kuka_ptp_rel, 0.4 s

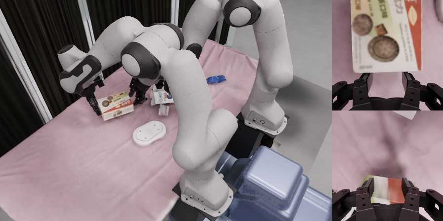R joints 34 25 1 -135 -10 186 112, 485 120 72, 35 28 -89, -88 41 -22, 45. L joints -6 29 10 -109 -8 123 78, 564 281 76, -25 -5 -97, -89 41 21, 47. Camera -231 731 1086, 41 -50 -76, -76 -65 1

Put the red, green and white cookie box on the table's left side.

R: PTP_REL {A1 0.29, A2 0.09, A3 -0.16, A4 -0.05, A5 0.08, A6 0.09, A7 0.09}
R: GRIP(45.2)
L: PTP_REL {A1 0.06, A2 0.02, A3 0.01, A4 -0.09, A5 -0.14, A6 0.11, A7 0.02}
